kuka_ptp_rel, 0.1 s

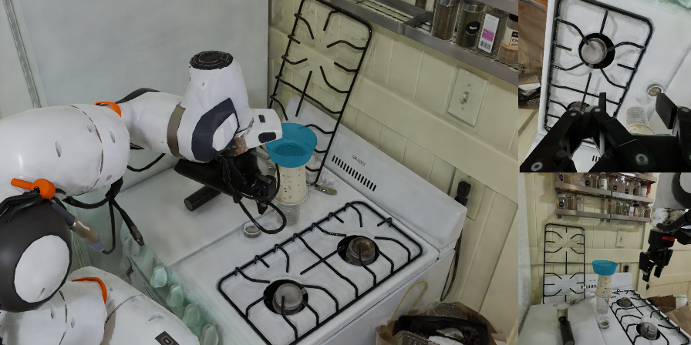R joints 4 -39 11 -155 1 125 6, 366 80 273, 17 -7 -98, -9 99 -9, 57. Camera -265 -505 1084, 57 51 -65, 67 -75 0

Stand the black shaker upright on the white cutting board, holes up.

PTP_REL {A1 0.19, A2 1.51, A3 1.04, A4 0.56, A5 0.25, A6 0.94, A7 1.48}
GRIP(57.2)
